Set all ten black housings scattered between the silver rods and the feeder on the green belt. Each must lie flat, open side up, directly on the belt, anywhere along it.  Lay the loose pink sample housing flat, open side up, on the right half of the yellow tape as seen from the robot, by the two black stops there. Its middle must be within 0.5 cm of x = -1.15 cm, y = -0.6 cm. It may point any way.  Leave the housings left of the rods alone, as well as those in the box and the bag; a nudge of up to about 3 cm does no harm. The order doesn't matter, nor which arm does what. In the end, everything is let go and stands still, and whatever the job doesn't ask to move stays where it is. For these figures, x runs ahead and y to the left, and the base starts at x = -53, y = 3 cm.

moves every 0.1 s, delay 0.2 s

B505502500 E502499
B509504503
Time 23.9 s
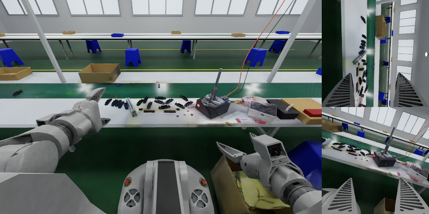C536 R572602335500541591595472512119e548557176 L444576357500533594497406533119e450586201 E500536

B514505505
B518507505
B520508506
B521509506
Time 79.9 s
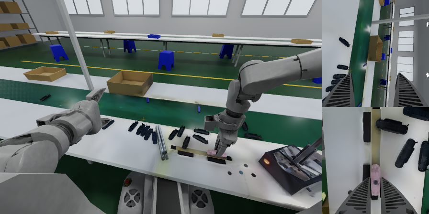C536 R568638347501600500523500597026e619516301 L445575362502533594498406533119e446586205 E500536

hold
hold
hold
hold
hold
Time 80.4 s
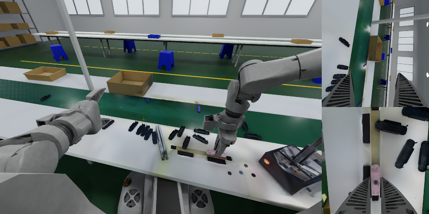C536 R567639347501600500524500597026e618516301 L445575362502533594498406533119e446586205 E500536

hold
R500502500
R501505500
R500505500
R499504501
R499502501500500501514
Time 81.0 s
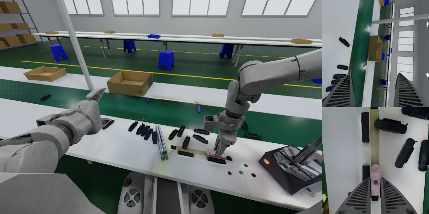C536 R568639347501600500525499597026e618517301 L445575362502533594498406533119e446586205 E500536

R499501501500500501514
R500499500500500500510
R500497499
R500489499e500489499
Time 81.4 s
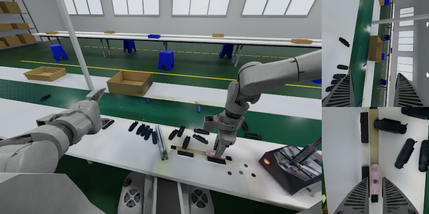C536 R567640347500600500525499597037e618517301 L445575362502533594498406533119e446586205 E500536

R499483499e501485498
R492487513500506501508
R485494525500512501508
R486500531501515499505
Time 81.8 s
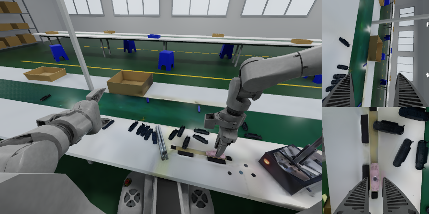C536 R567636348500600500527500596040e618515302 L445575362502533594498406533119e446586205 E500536

R486503527499515499500
R488503525499514499500
R489502523500512499500
R492502517500509499500e480495515
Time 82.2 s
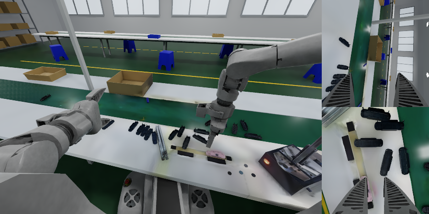C536 R561634359499600501544500590045e611517309 L445575362502533594498406533119e446586205 E500536

R490494520499510499500e477489516
R485480532501513500500
R490485522502508500500
R499497507
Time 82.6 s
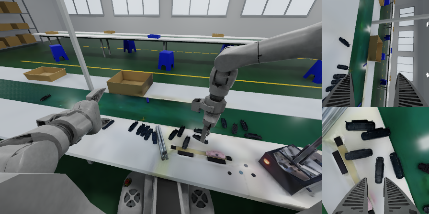C536 R557634366500600499559501581045e602517316 L445575362502533594498406533119e446586205 E500536

hold
hold
hold
hold
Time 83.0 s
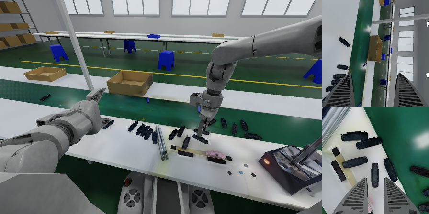C536 R555630372500600501565499576045e599516318 L445575362502533594498406533119e446586205 E500536

R500507499
R500514498
R500514499
R501511500e495494503
R501509502e494491503
R496503506
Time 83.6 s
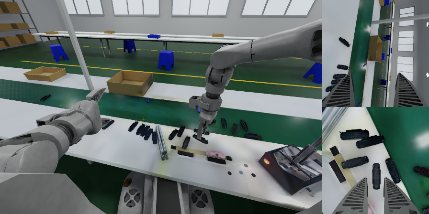C536 R554634371500600500564500577045e599518318 L445575362502533594498406533119e446586205 E500536

R498505503
R500507500
R500509500
R501510501e495499503
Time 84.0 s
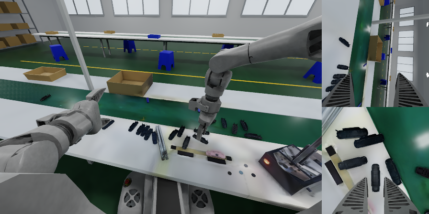C536 R555637372500600501564499577045e598516319 L445575362502533594498406533119e446586205 E500536

R502509501500501499492e495497503
R498504503500500500492
R499501504501500500480
R500500502500500500485
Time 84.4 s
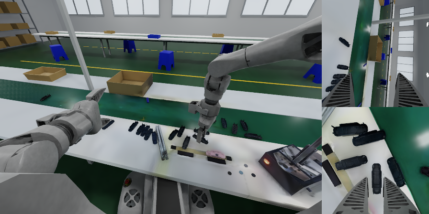C536 R555641371500600500565500576040e596517320 L445575362502533594498406533119e446586205 E500536

R500498500500500500494
R500496500
R501482500
R501468501
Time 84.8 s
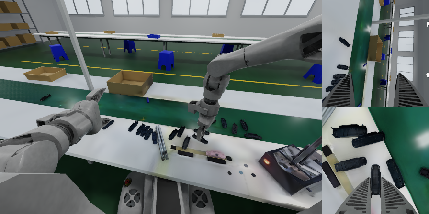C536 R554641372501600500565499576026e596516320 L445575362502533594498406533119e446586205 E500536

R500476502500500501506e501481498
R499490502e500489499
R498497501
R497498500
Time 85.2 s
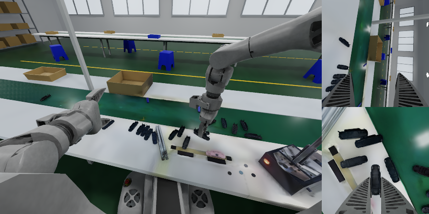C536 R555634371501600500565500576026e597512319 L445575362502533594498406533119e446586205 E500536

hold
hold
hold
hold
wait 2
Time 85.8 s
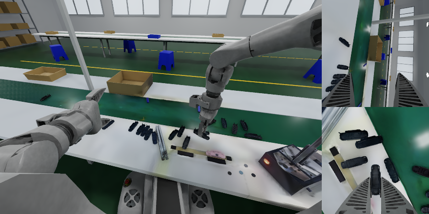C536 R555633372500600500565500576026e597510319 L445575362502533594498406533119e446586205 E500536

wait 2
R514500507500495500500
R527500514500489500500
R520499512501493500500
R519498514501493500500
R529499518501489500500
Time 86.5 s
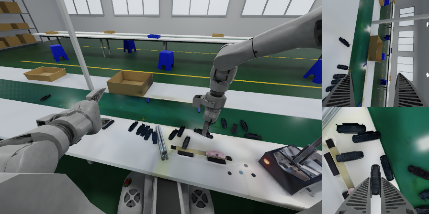C536 R561633374500600500557500582026e598510318 L445575362502533594498406533119e446586205 E500536

R520498514501493500500
R519498515501493500500
R528499518500489500500
R520499515501492500500
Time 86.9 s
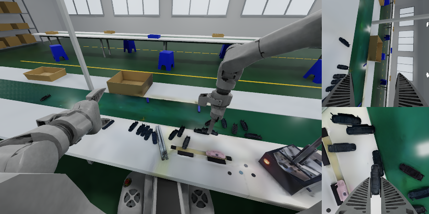C536 R569633379500600500547500588026e601508317 L445575362502533594498406533119e446586205 E500536

R520501516501492500500
R528504517500489500500
R521504513500493500500e507511497
R515514509501495500500e505518498
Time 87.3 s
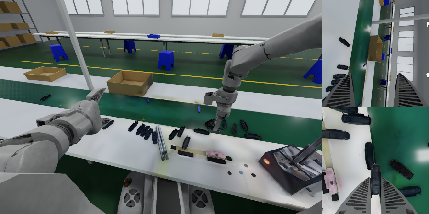C536 R579634384501600500534500594026e602509316 L445575362502533594498406533119e446586205 E500536

R518525509500494501500
R513521505500496501500
R506513501
R502506500500500499514
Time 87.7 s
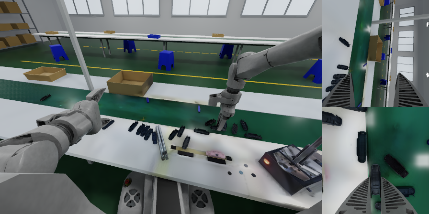C536 R586639388500600501525500597026e603515315 L445575362502533594498406533119e446586205 E500536

R502503501500500499514
R497488501500500499510
R491475499
R481480499501501500509
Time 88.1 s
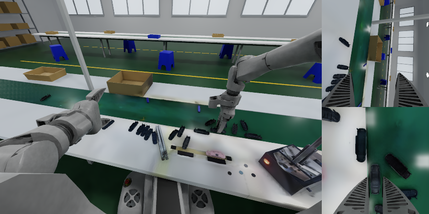C536 R586641388500600500524500597037e603516316 L445575362502533594498406533119e446586205 E500536

R475492499501502500509
R472498499501502500505
R472499498500502499500
R473499497500502499500
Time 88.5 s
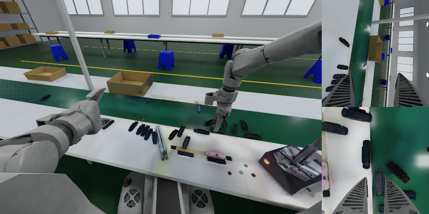C536 R578635387500600500526500597046e601512316 L445575362502533594498406533119e446586205 E500536

R476500497e493507504
R484501498500501500500e497508502
R483495495500503500500
R474485496500503500500
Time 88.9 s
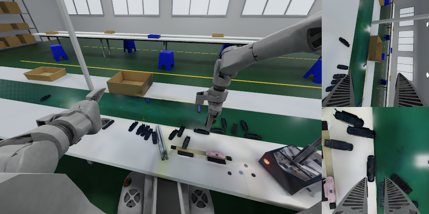C536 R567634387500600501528499596046e597512319 L445575362502533594498406533119e446586205 E500536

R482487499
R496495502
R501499502
R501499502
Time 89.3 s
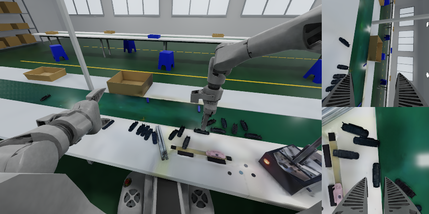C536 R560631385500600500530500595046e595512320 L445575362502533594498406533119e446586205 E500536

R500499502
R500499502
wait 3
R500514501
R500527502
R500522499
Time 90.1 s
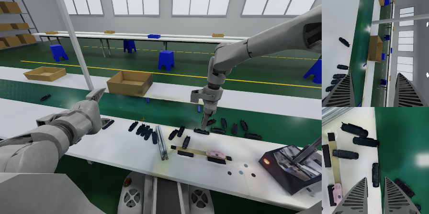C536 R560631385500600500531500595046e595512320 L445575362502533594498406533119e446586205 E500536

R499516498
R500515500
R500513500500500500492
R500509500500500500492
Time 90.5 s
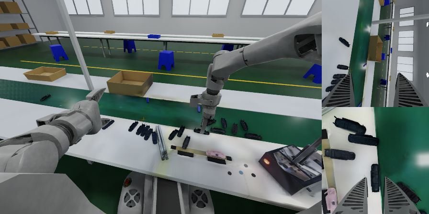C536 R560639385500600500531500595046e594517321 L445575362502533594498406533119e446586205 E500536

R499504500500499500480
R499502500500499500485
R500499500500500500494
R500496500
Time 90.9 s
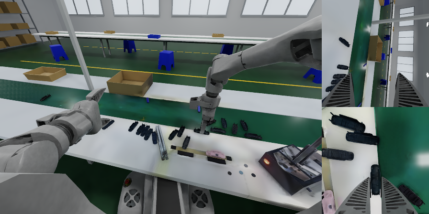C536 R560641385500600500531500595027e594518321 L445575362502533594498406533119e446586205 E500536

R500482500
R499469499
R500477500500500500507
R501492500e503500498
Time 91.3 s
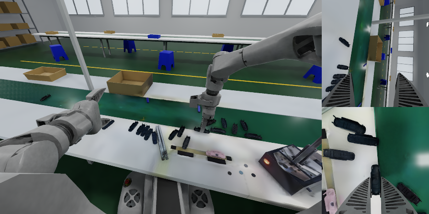C536 R560637385500600500531500595026e594517321 L445575362502533594498406533119e446586205 E500536

R501500498e503505499
R502503496
R501502496
R500501497
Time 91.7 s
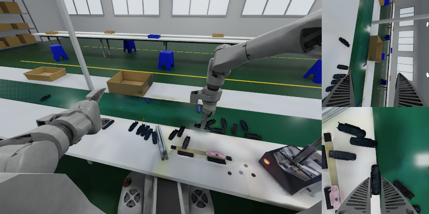C536 R560632386500600501531499595026e595514320 L445575362502533594498406533119e446586205 E500536

R500501498
hold
hold
hold
